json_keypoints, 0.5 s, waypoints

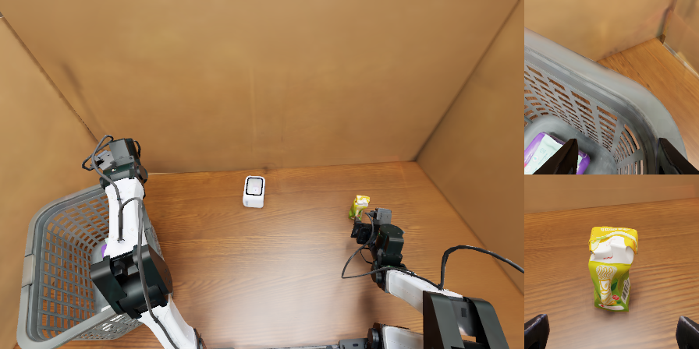R 359 -326 133, 90 -20 -39, -21 -98 1, 80. L 451 506 302, 40 69 -60, 86 -52 -3, 46. Camera -40 59 851, 67 -2 -74, -5 -100 -2
{"right": {"points": [251.4, -301.8, 179.9, 369.9, -276.9, 132.8, 348.7, -374.3, 133.3]}, "left": {"points": [403.5, 423.2, 374.2, 479.6, 489.0, 300.8, 423.2, 523.1, 302.6]}}

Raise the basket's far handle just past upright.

{"right": {"points": [251.5, -301.8, 180.0, 370.0, -276.7, 132.9, 348.7, -374.5, 133.5]}, "left": {"points": [431.2, 409.6, 376.0, 501.3, 487.5, 310.8, 449.0, 513.1, 311.2]}}
